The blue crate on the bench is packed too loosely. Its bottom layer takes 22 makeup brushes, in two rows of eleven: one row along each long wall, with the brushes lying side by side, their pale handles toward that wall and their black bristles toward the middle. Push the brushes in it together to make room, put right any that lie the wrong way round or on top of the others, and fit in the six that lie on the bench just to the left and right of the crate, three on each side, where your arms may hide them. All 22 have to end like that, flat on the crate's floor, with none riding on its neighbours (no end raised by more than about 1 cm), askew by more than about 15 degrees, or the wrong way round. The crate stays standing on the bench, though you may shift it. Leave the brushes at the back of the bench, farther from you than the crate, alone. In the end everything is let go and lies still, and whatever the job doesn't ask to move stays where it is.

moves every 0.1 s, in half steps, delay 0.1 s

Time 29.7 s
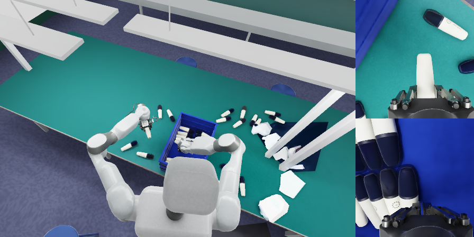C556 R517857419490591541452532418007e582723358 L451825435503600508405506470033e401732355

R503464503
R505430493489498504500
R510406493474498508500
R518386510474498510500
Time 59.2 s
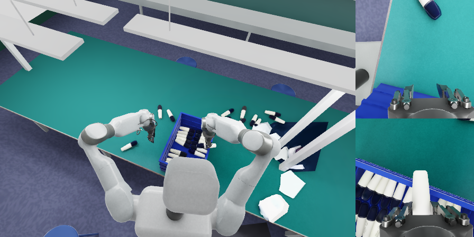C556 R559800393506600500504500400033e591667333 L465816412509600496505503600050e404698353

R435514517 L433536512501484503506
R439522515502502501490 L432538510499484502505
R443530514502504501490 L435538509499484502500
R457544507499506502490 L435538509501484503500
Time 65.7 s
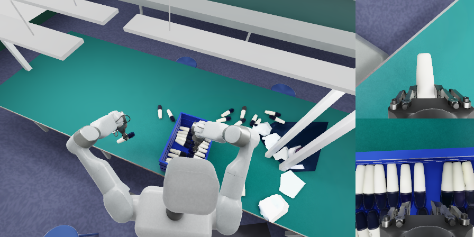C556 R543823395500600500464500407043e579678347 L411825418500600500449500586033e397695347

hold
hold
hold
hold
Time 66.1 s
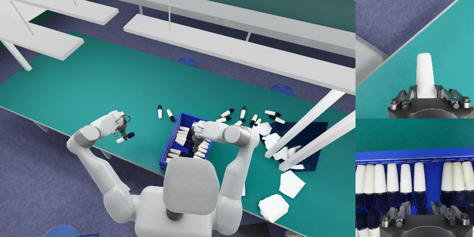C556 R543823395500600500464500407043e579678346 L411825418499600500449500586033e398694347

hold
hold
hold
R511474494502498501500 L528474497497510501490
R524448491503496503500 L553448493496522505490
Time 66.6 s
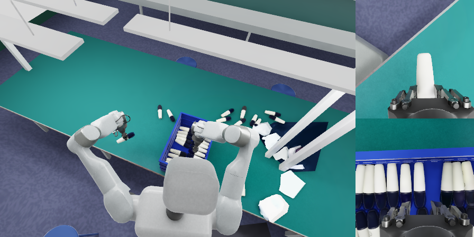C556 R543822394500600500465500406043e579676345 L411824418499600499450500587033e399693347

R540430489505504504500 L579428493495534507490
R548428484505512502500 L582426488493536506490
R546442479504514502500 L575438489493534506490
R541456481503512499500e508454453 L562448492496530505490e552454505
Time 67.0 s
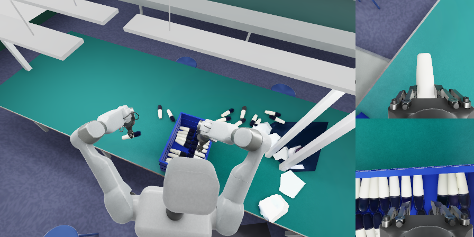C556 R549811391499600502463501407043e585669338 L424812417495600496468502595033e405684348

R536470483503510499500e491460466 L552462492496524505490e544464504
R539472482502508496500 L548464490496524505490
R542474479502510496500 L556466492494528504490
R544480475501510498500 L569468493494532504490
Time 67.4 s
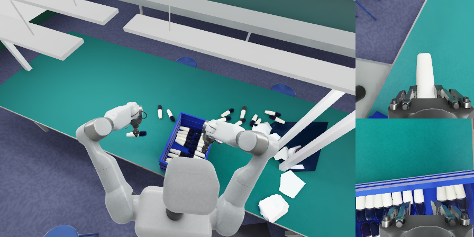C556 R558804386500600503455503411043e586661329 L437803415490599494489505599033e416676349

R546484474501510498500e498474469 L569474493495532507490
R551496474500512496506e488476477 L569484491495532507490
R553502475500512491506 L572492490496532505490
R548514475499512493506 L572500490498530504490
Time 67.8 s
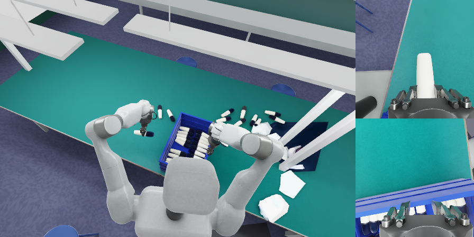C556 R567802381502600503448504414046e587657324 L451798414485599494512508599033e426673351

R545520476499514493500 L570506489498528504490
R544526475501516494500e492500503 L574506491499524502490
R540530474501516494500e489500506 L573504493499520502490
R544530469500518491500 L572500495500518500490e516516514
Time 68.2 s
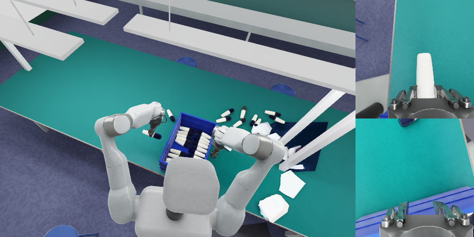C556 R574805377506600503441506419050e587656323 L463798412482598496528509596033e434672354

R543530471499518493500 L572498495501518498490e507518514
R540530468499518493500 L574494495502514495490
R540530468499520493500 L573488497502512496490
R539530467499518493500 L573484497502512495490
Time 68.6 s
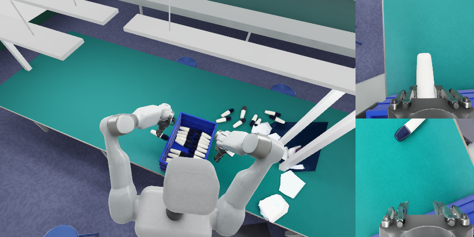C556 R583811372513599502431510429050e588657324 L479798411482598500541508591033e438674356

R540530468501518494500 L572482499502510495490e504516511
R539530467501520494505 L571486498502508495490e498524514
R539530467501520492505 L575492494501508492490
R538532469501520492500 L572502490501510492490
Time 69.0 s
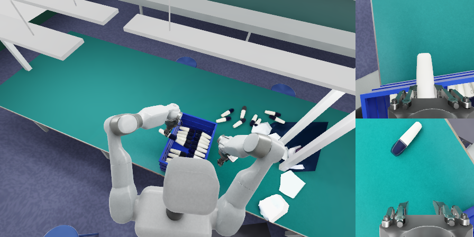C556 R591816366518598501422515439052e589659326 L493795411486599503547504588033e441677358

R537532466501520494500 L570512489501508492490
R537532466501520492500 L566526485502508490490e501540522
R537532466501520492500 L562534484502510490490e491548525
R537534466501520492500e536528507 L562540477499510487490
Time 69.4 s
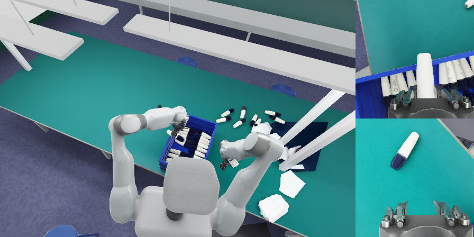C556 R598822361524597500415521451054e591662328 L507798409492600506553499585033e444681361

R539534467503520493500e547532503 L562540479500510485490
R531536465502522495500 L557544486501508483490
R532534466503522493500 L554548491500506480490e479564523
R536532468504522491500e546538500 L537558501498498484490e479574523
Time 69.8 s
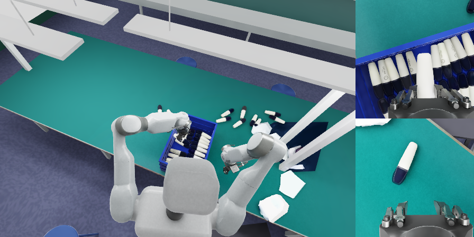C556 R605827356528596499411526463054e596667330 L518805406502600507557493582033e444688364

R538532464504522491500e557542495 L521568507497488488490
R531536465505524493500 L510570513498486495490
R531536465505522493500 L501570513498484499490
R535534465506522492500e549544493 L497570516499484502490
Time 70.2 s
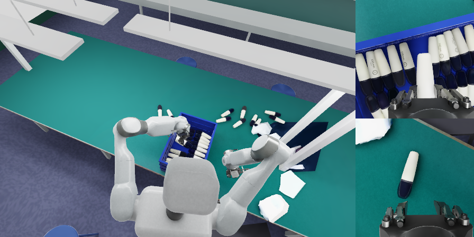C556 R612833350535594498408534479054e604673330 L523817407510599506553489584033e441701368

R538532464507524490500e558550486 L494574515498484504490e512566512
R526532466505522493500 L494568513500484504490e511564509
R522528470504518495500 L496556509498486504490
R520522478504514495500e538534484 L499542508499490502490
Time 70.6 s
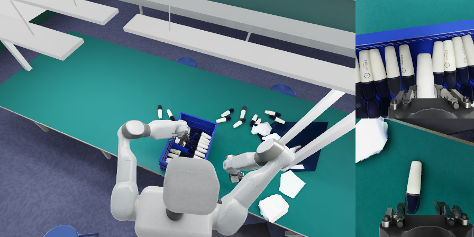C556 R619838344541591497409540495054e612681329 L522831410507599507543490590033e444712370

R515512485502508496500e538528478 L499522508501494503490
R508512491503506499500 L498520505501496503490
R510512493 L498522505499494502490e502526501
R513512490501504498500 L494526504499494502490e497530501
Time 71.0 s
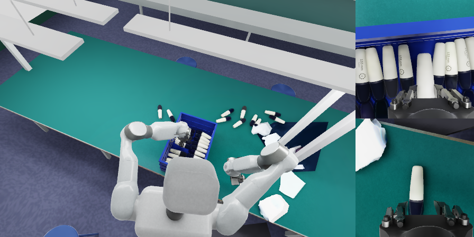C556 R622841341543590496410543502054e618686326 L522838411505600508539491592033e446717371

R513508490e529520478 L497520501500494500490
R512506492e534522473 L498514504
R504508495502504501500 L498512504500496500490
R506506496 L498510504
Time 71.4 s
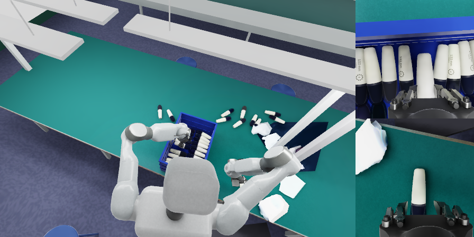C556 R624843339543590496410543504054e622689323 L521841412504600508537491593033e447721371

R508506497 L498510504499496502490
R510506498501502498500e521518481 L498512504
R508506497e525520478 L499510502
R501506498 L497506501
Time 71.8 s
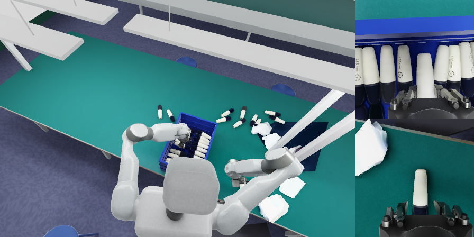C556 R626843339544590496410544505054e624691322 L521843412504600508535491593033e447723371

hold
hold
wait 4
R513522501503502499496 L493504501
R524546504 L488510503
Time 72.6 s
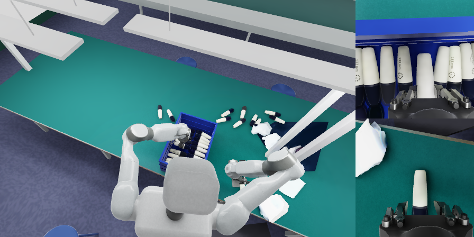C556 R626844339544590496410544506054e626693320 L521844413503600508535492593033e447723371

R528558497 L477524507500498500490
R527558494e517554501 L471534511
R518544493e518544495 L479546508
R512534492 L489554506
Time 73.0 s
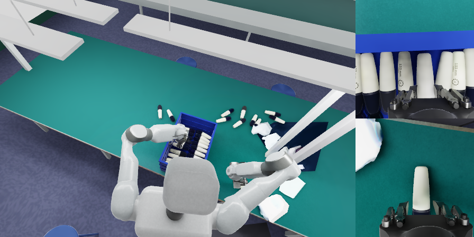C556 R631854340544590497411545506051e627701322 L517849414504600507534492594033e446726371

R505518498500502500469 L496548500
R503508499502502501469 L497538501
R501502498500500500478 L500518504502498501514
R498500499500500500487 L500508504502498501511
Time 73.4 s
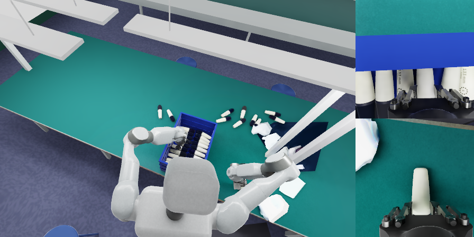C556 R632858339544590496411544507034e628704322 L516857414503600507534492594034e447732370

R496488498500500500487 L498500504502500501509e494510499
R494476499500500500487 L498498499e492508499
R488460503 L501482498
R484452506e511470470 L501464498
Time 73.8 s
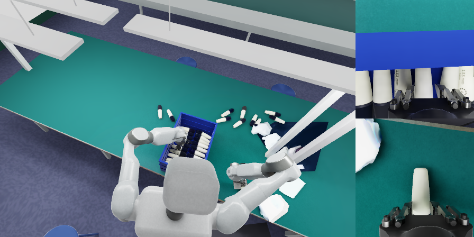C556 R632855339545589496411545507034e629702321 L516857414503600508534491594043e447732370

R480446511e512470464 L507430499
R476444514 L515406496
R473444521 L521394496
R474444524 L520396494
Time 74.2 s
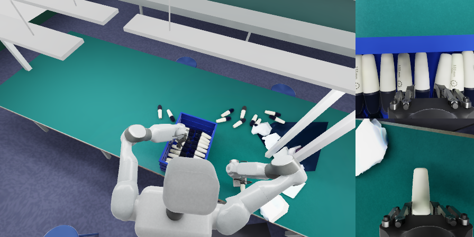C556 R628844340545589496411545507034e630696316 L518843414502600508534492594043e445724371

R482458521 L513422495
R487472519e504490486 L510450498
R491482511e505498489 L504470495
R490488509 L503474497
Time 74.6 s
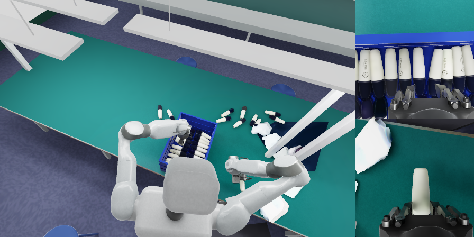C556 R625837344545589496411545507034e629692314 L520830413503600508534491594043e443715371

R493490506 L503476499
R493490506 L503480499
R494492504 L503484499
R496492505 L503486499
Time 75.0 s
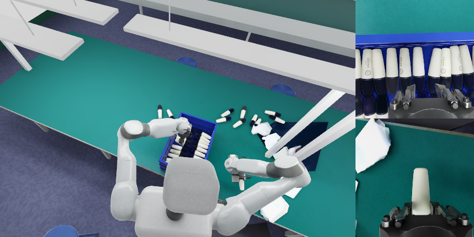C556 R624836344544590496411545508034e630692313 L521826413503600508534491594043e443713370

R496494505 L503488499
R494492504 L503488499e505482498
R494492504 L503488499e505480498
R497494503 L499490502
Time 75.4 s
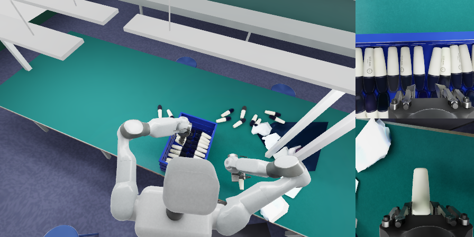C556 R624835345544590496411545508034e629691313 L521824412503600508533492594043e443711370

hold
hold
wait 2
R479478508 L490488502
R460458517502498501490 L482478505499500497500
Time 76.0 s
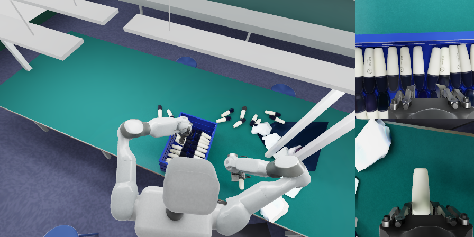C556 R623834345544590496411545508034e629690313 L521823412503600508534491594043e443709370

R458458525 L482478505
R459458524501494503490 L481478505501502498500
R455452524500492504490 L480474500
R450446530503490503490 L476470505501500498500
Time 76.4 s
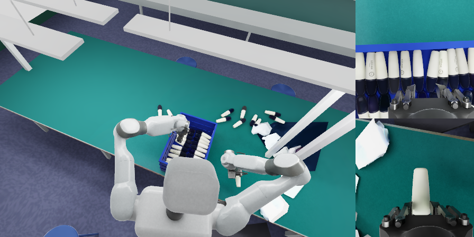C556 R615826348543590497410543505034e626686314 L517818413504600508534491593043e439706369

R469466521502494501490 L486482502
R465468520498490504490 L484480502501500498505
R455460522497484507490e492480492 L479474502500502500505e487468490
R452456529499482506490e491476490 L475470507e488464488
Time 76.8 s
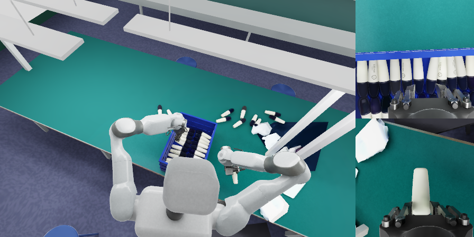C556 R607818352541591499409541499034e624681313 L513814414506599509534490593045e435703367

R448458529501482507490 L472466509502500501500
R441456529500482509490 L467462505502498501500
R438458532500482509490 L461458509
R440462533501482507490 L461458509503500503500
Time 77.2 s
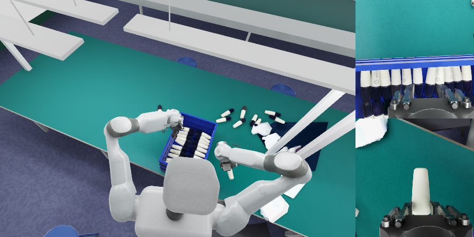C556 R596810357536593503407536487034e621676312 L508807416505599510534489593047e431696365

R439468530503482508490e470468509 L460464511503500503506e482464481
R436470531505484509490e468468508 L465468511502500501506
R441472531504484506490 L464478513502498501505
R437476529504486506490 L465488511
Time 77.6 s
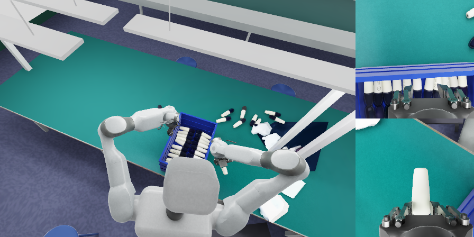C556 R584804362529595508408530477034e616671314 L500800418504599512534488593052e427691362

R434482530506486507490 L468496508502500501500
R434486530506486507490 L466498509
R434488530504486506490e464482523 L466498509e488484488
R434488530504488506490e458480525 L467496510502500501500e488482488
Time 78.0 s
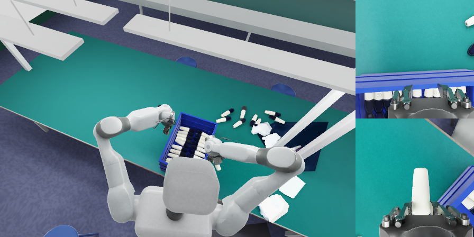C556 R571800367524596513409527468034e612669317 L494799420504599512534487593053e423689360

R434490530502488505490 L466496513
R432494529502490505490 L466498509504500502500
R432496529502488505490 L465498511
R431496527500488504490 L467496510
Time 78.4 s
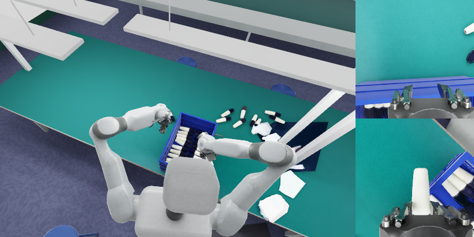C556 R558798373519597517411524462034e604666322 L487798422503599514534485593053e420687358

R432498529499486506490e457492529 L467498510502500501500
R431502528501484507490e459494528 L465498511
R440516528501482507490 L465498511502500501505
R441532524499482508490 L465498511502500501505
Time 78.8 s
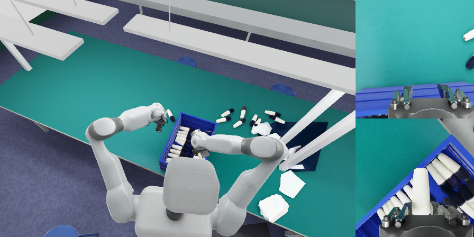C556 R545798379513597519414520453034e597666328 L480798424503599515534484593054e416687356

R453550518497478507490e478530545 L466498509
R460560515495472507490e477532542 L466498509502500501500
R478566510496468505490 L465498511
R488570508496466505490 L465498511502498501500
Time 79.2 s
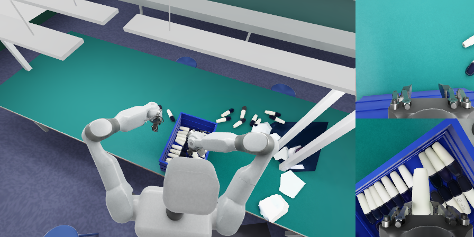C556 R535807383504598519424515437034e594672336 L474797426503599517534483592057e413687354

R496574498490470502490e486536533 L465498511
R503572499487474499490e462522536 L465498511504500502500
R514572504488476493490 L465498511
R514574502488480493490 L467498510
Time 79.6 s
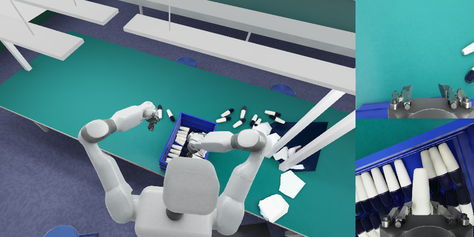C556 R534819383499599514438511423034e592678342 L468797428502598518534482592057e410687352

R509548500491490496490e452508525 L480498506
R507542499492488499490e450502519 L481498509502498501500
R513540506493480497490 L479498508
R514544504493482497490 L477498507e500490496
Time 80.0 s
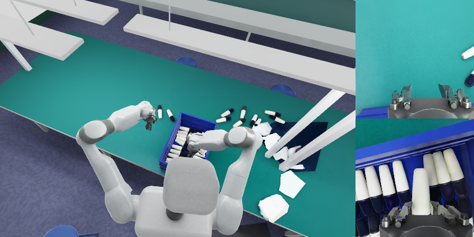C556 R536830384500600507449506414034e583682348 L463797429502598519534482592057e408687351

R506530501495490498490 L486498507e503488497
R504524502496492498490e477508512 L488498508
R505522502497490501490e478506510 L489498506502500501500
R508524501496488500490 L489498506
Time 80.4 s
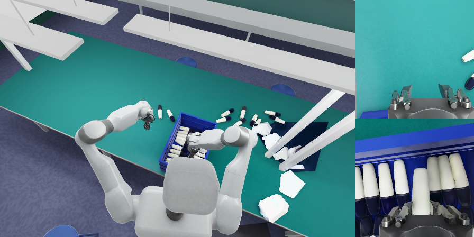C556 R537836384501600504457504410034e580686350 L460797430501598519534481592057e407686350

R507520499496490500490 L491498505
R504516502498494499490 L492500503
R504514500498494499490 L492500503
R502514501497494501490 L492498503
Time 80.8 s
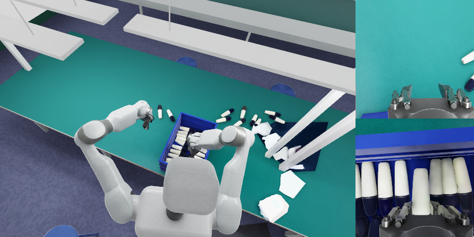C556 R538839384501600502463502407034e578687352 L458797431501598520534481592057e407686350

R504514502497494501490 L491498505
R504512502 L491498505
R503510499498496499490 L494500504e507490499
R503506499 Le507490499
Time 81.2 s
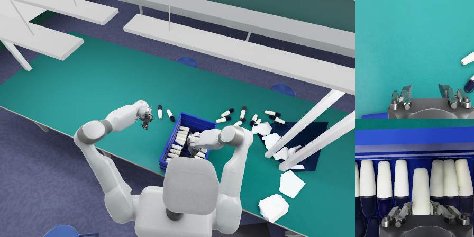C556 R538841384500600500466500406034e577689353 L457797431502598520534481592057e406686350

Re511506500 L497498503
Re512506499
hold
hold
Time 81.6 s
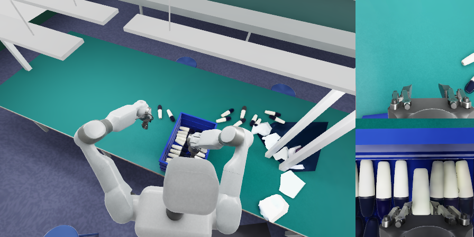C556 R539842384501600500467500406034e578690353 L457797431501598520534481592057e407685350

hold
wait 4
R504504500
R510508498
R520522494502502501490
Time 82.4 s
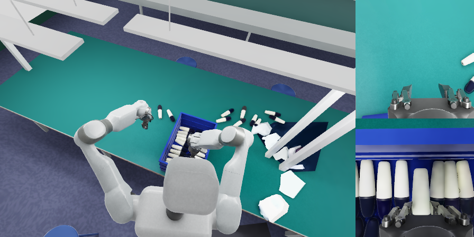C556 R539842384500600500467500406034e579690353 L457797431501598520534481592057e407685350

R528536491
R524550486
R513556490
R506550496
